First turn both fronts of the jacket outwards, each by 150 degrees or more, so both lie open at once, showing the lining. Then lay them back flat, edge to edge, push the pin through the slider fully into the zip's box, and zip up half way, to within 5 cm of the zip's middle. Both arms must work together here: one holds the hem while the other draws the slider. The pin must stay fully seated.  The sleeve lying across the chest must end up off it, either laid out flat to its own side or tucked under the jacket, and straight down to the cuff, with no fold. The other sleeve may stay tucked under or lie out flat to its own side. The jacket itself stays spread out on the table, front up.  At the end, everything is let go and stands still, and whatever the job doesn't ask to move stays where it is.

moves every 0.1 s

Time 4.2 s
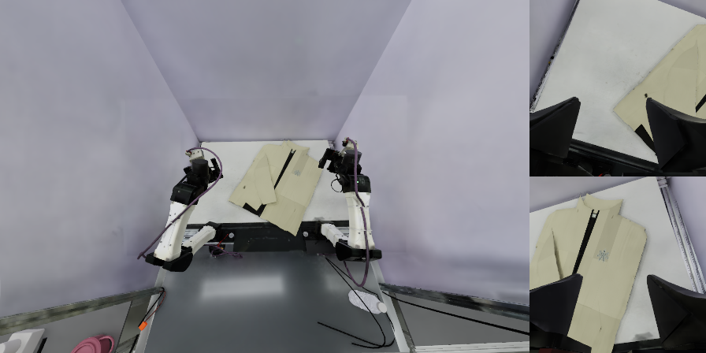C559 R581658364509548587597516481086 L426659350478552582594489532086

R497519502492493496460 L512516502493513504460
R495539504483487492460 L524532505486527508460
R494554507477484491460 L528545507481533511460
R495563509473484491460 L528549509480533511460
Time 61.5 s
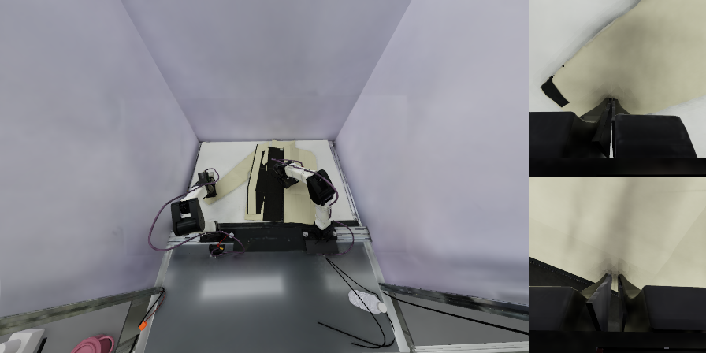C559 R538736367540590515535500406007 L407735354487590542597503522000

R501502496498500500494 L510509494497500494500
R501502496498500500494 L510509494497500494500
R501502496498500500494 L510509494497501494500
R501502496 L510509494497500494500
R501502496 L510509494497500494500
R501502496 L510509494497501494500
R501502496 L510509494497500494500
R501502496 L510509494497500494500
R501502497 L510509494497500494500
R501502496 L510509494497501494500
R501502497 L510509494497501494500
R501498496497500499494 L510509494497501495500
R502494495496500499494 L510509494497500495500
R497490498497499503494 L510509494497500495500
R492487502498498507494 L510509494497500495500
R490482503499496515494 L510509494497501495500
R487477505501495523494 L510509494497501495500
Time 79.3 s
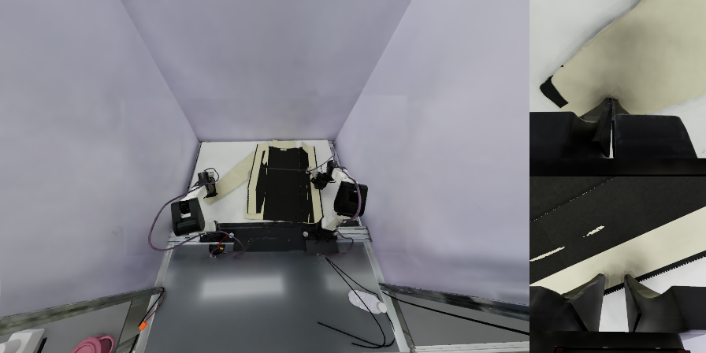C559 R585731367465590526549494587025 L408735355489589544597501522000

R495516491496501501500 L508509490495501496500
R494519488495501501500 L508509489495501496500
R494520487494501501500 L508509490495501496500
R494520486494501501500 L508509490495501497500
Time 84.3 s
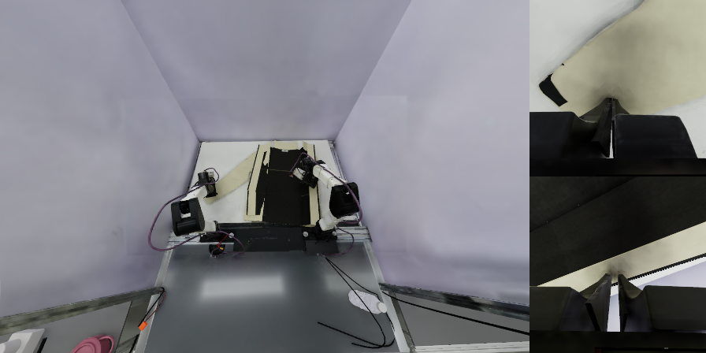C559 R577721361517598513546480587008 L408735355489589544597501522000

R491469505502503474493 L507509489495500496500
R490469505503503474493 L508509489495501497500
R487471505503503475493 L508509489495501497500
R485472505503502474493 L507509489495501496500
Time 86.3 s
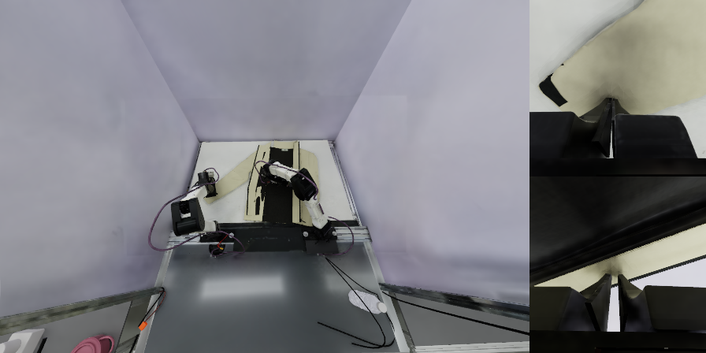C559 R549720364568573510524465590008 L408735355489589544597501522000

R496494508506499502493 L507509489495500496500
R497494507505499502493 L508509489495501496500
R498495506505499502493 L508509489495501496500
R499496505504499501493 L508509489495501496500
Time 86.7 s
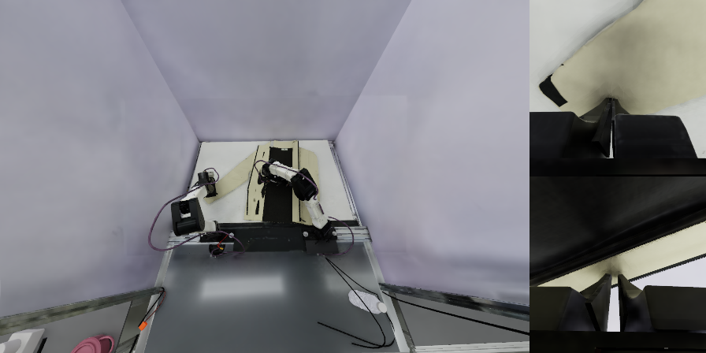C559 R549719365567573512524463590008 L408735355489589544597501522000

R499497504504499501493 L508509489495501496500
R499498504503499501493 L508509489495501496500
R499500503 L508509489494501496500
R500502502 L508509488494501496500
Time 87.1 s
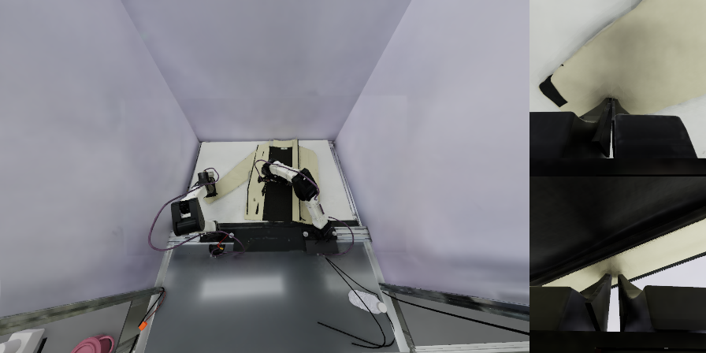C559 R548718366567573514524461589008 L408735355489589544597501522000

R500502500 L508509488494501496500
R500502499 L508509488494501496500
R501502499 L508509488494501496500
R501502498 L508509488494501496500
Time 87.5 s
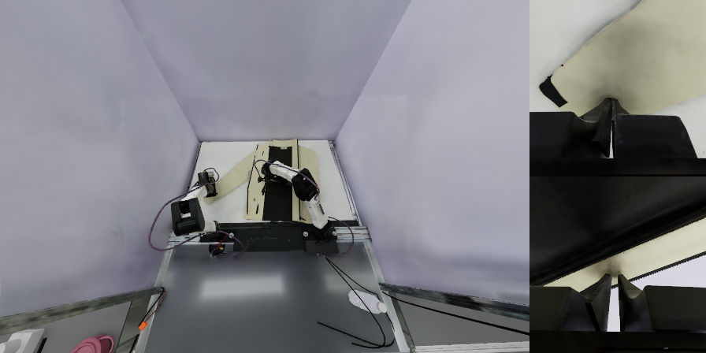C559 R548718367566573515524460589008 L408735355489589544597501522000

R501501498 L508509488494501496500
R501501498 L508509488494501496500
R501501498 L508509488494501496500
R501501498 L508509488494501496500
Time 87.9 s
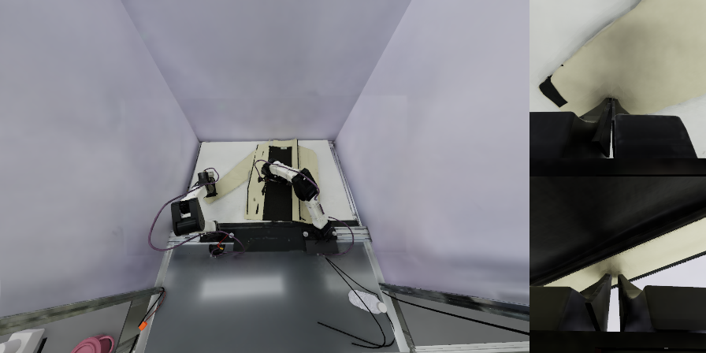C559 R548718367566573515524460588008 L408735355489589544597501522000

R501501498 L508509488494501496500
R501500498 L508509488494501496500
R501500498 L508509488494501496500
R501500498 L508509488494501496500
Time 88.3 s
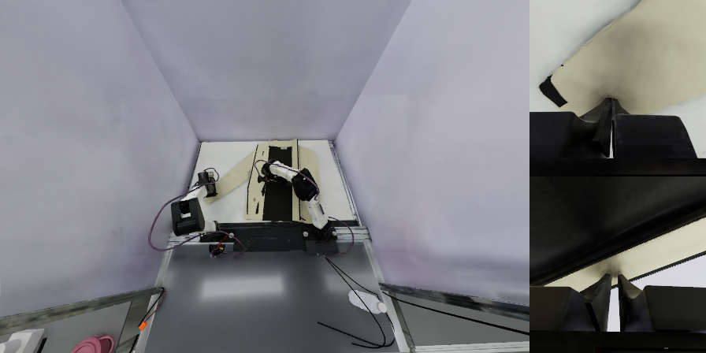C559 R548719367566573516524460588008 L408735355489589544597501522000

R501500498 L508509488494501496500
R501500498 L508509488494501496500
L508509488494501496500
L508509488494501496500
L508509488494501496500
L508509488494501496500
R500500498499501500514 L508509488494501496500
R501499498499501500514 L508509488494501496500
R497502495496502502513 L508509488494501496500
R494505492494502504500 L508509488494501496500
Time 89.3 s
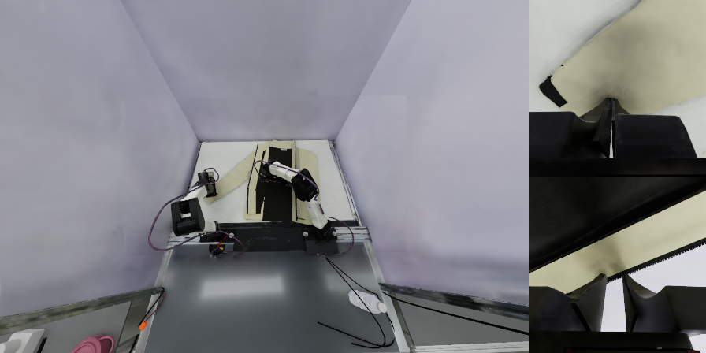C559 R547719366566573516523460589021 L408735355489589544597501522000

R485508490489506517500 L508509488494501496500
R476509488484509528500 L508509488494501496500
R470506491483512537500 L508509488494501496500
R466501495485513541500 L508509488494501496500
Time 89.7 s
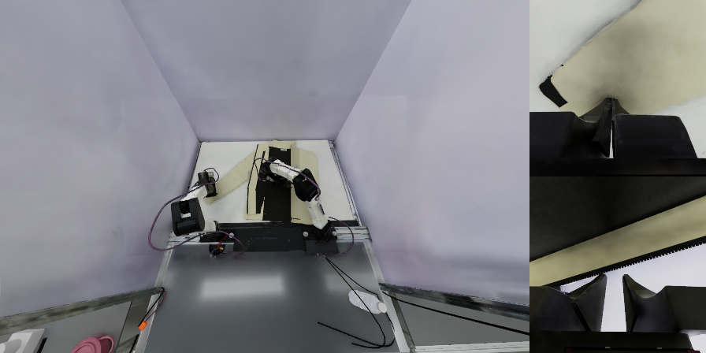C559 R541721363550587503537476590021 L408735355489589544597501522000

R465501505489513542500 L508509488494501496500
R461502512493512542500 L508509488494501496500
R456504518503507541500 L508509488494501496500
R453503522513504539500 L508509488494501496500
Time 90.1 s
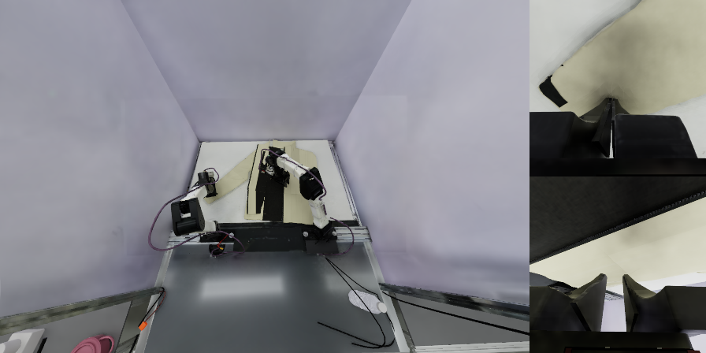C559 R533722365516599496553495585021 L408735355489589544597501522000

R452500516519501538500 L508509488494501496500
R451498511522500537500 L508509488494501496500
R452499505520499534500 L508509488494501496500
R451500500518499532500 L508509488494501496500
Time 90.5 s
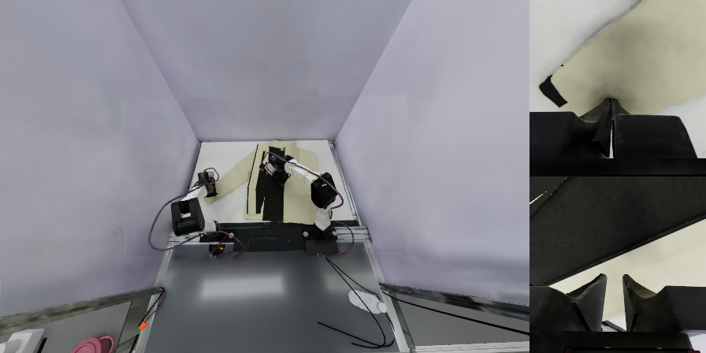C559 R524721363488598514554495584021 L408735355489589544597501522000

R453503499512496525500 L508509488494501496500
R454505499508495520500 L508509488494501496500
R450505506505492515500 L508509488494501496500
R448506508503491513500 L508509488494501496500
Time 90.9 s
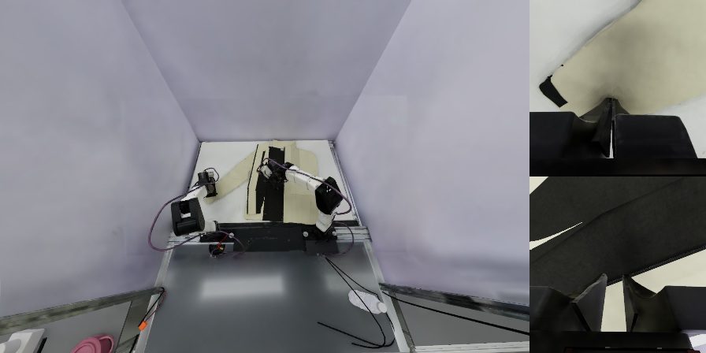C559 R513721360472594521550495586021 L408735355489589544597501522000

R445507512502490512500 L508509488494501496500
R441507517502490512500 L508509488494501496500
R444508517502489510500 L508509488494501496500
R449509514501489508500 L508509488494501496500
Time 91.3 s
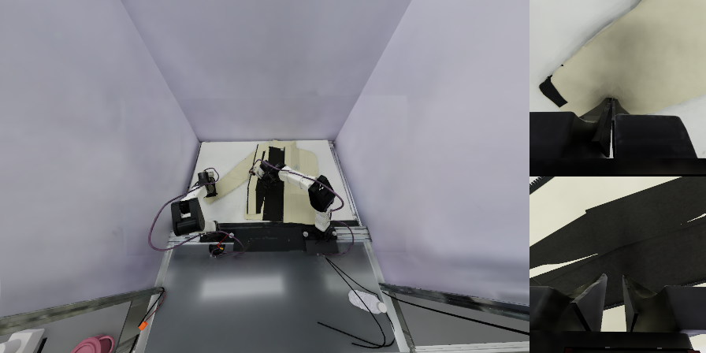C559 R500722362465591520543497590021 L408735355489589544597501522000

R458511512498488502500 L508509488494501496500
R464514511496488497500 L508509488494501496500
R468516511494488494500 L508509488494501496500
R473519508493487492500 L508509488494501496500
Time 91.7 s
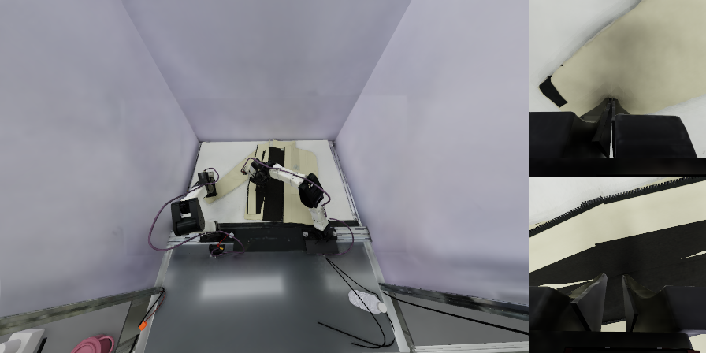C559 R488723365464592516535497594021 L408735355489589544597501522000

R467518514495489495500 L508509488494501496500
R459515521498490499500 L508509488494501496500
R469513517499493500500 L508509488494501496500
R484513509498494500500 L508509488494501496500
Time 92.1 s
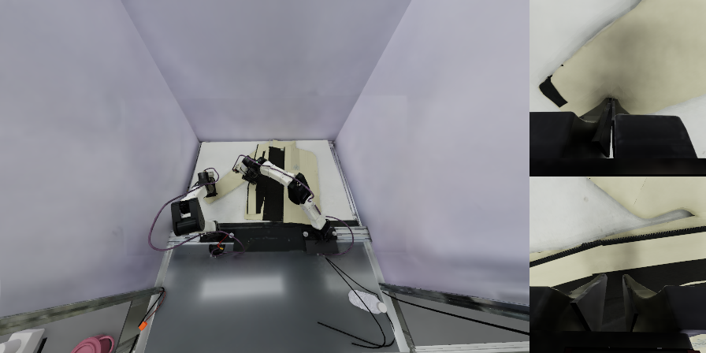C559 R476724371464592515529496596021 L408735355489589544597501522000

R498513500497496499500 L508509488494501496500
R500511501497496499500 L508509488494501496500
R498510503498497501500 L508509488494501496500
R497510503498497501500 L508509488494501496500
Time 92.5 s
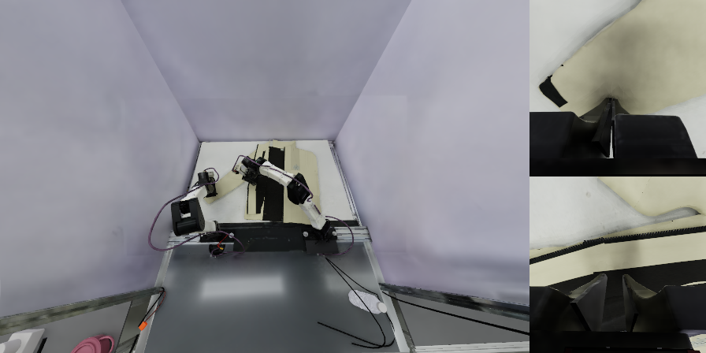C559 R477725370466593513527496596021 L408735355489589544597501522000

R497510503498498501500 L508509488494501496500
R497509504 L508509488494501496500
R497505504 L508509488494501496500
R498500503 L508509488494501496500
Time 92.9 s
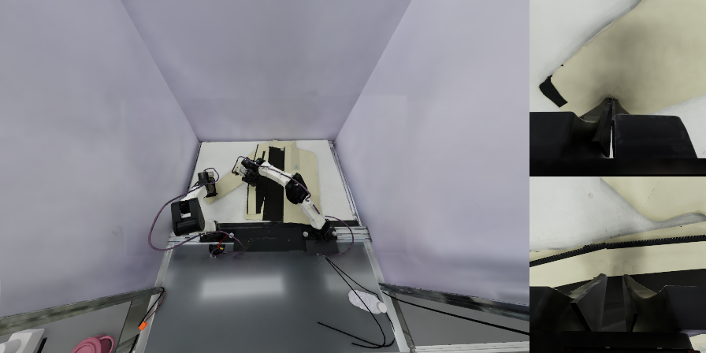C559 R476728370466593510525499597021 L408735355489589544597501522000

R499496503 L508509488494501496500
R500497502 L508509488494501496500
R500497503 L508509488494501496500
R500497502 L508509488494501496500
